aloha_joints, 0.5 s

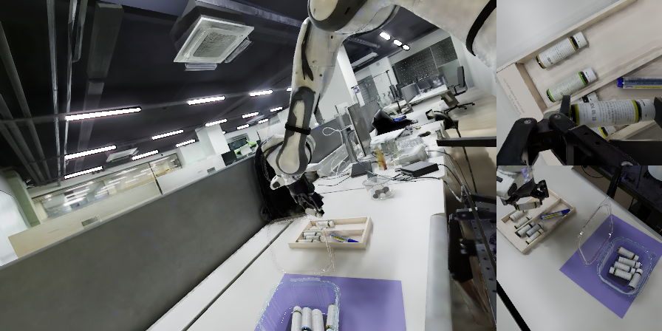R joints -26 30 11 -114 -30 141 -59, 573 -211 114, -5 -25 -97, -90 42 -6, 77. Camera 138 466 434, 71 -70 -6, -67 -64 -38
[-0.460, 0.526, 0.183, -1.986, -0.523, 2.455, -1.031, 0.92]

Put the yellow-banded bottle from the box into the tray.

[-0.542, 0.768, 0.204, -1.725, -0.608, 2.410, -1.567, 0.45]
